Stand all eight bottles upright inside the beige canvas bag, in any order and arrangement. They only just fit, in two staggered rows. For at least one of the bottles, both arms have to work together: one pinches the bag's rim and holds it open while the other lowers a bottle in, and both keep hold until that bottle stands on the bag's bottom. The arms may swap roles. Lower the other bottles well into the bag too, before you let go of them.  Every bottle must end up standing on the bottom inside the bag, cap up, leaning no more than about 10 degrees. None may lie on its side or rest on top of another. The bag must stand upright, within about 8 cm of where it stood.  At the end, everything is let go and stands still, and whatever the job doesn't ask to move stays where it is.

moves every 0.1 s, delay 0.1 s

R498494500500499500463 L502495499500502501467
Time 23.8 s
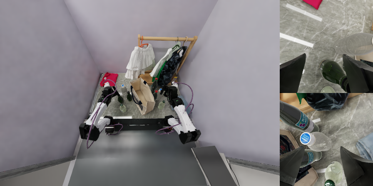C559 R576684366506552585595523480083 L436697371488558581591475531083

R495487500499499499463 L504490498500504502467
R489470500498497498473 L510478497499510504476
R484450501499495498500 L514465496500515506500
R483438503500495498500 L518458497501518506500
R486441500500496497500 L519462496501519507500
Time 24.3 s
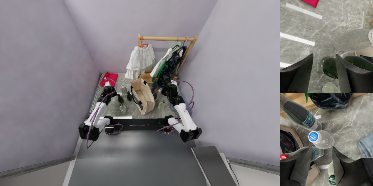C559 R571677366502554584596521484046 L438693370492559580594478525051

R488451496498497496500 L517473493500518507500
R482460494495495494500 L518478491499519508500
R476463494494494493500 L519479491500520508500
R481474495495495494500 L516481493501517507500
R478488494495494493500 L516481494502516506500
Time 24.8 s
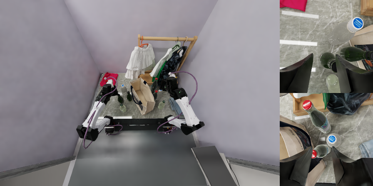C559 R561660367495557582598517494046 L444685368505560580599485505051

R476500493494493492500 L515482494502516507500
R473499495496493492500 L515481495503516506500
R466501498496491492500 L516483495504516506500
R470502500497493492500 L515487495504515505500
R471501500498493493500 L515490495504515505500
